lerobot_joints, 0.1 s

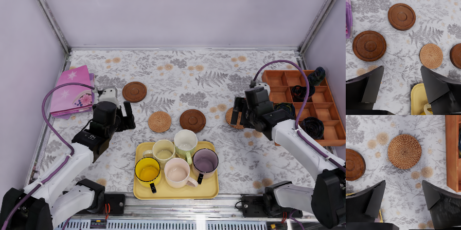R joints 18 70 44 -26 14 22, 292 -232 111, 65 -3 -76, -11 -99 -5, 79. L joints -21 55 30 -9 -13 -20, 290 229 127, 83 -7 -55, 2 -99 15, 78. Camera -187 14 954, 51 3 -86, 2 -100 -2
{"right_j1.pos": 18.5, "right_j2.pos": 70.2, "right_j3.pos": 44.3, "right_j4.pos": -26.2, "right_j5.pos": 13.8, "right_j6.pos": 21.6, "right_grip.pos": 90, "left_j1.pos": -21.1, "left_j2.pos": 55.4, "left_j3.pos": 29.6, "left_j4.pos": -8.9, "left_j5.pos": -12.6, "left_j6.pos": -20.1, "left_grip.pos": 90}

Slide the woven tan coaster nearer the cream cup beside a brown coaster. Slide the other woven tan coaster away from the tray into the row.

{"right_j1.pos": 16.3, "right_j2.pos": 78.0, "right_j3.pos": 50.4, "right_j4.pos": -31.0, "right_j5.pos": 9.7, "right_j6.pos": 19.3, "right_grip.pos": 90, "left_j1.pos": -24.3, "left_j2.pos": 65.7, "left_j3.pos": 38.4, "left_j4.pos": -16.1, "left_j5.pos": -9.0, "left_j6.pos": -16.0, "left_grip.pos": 90}
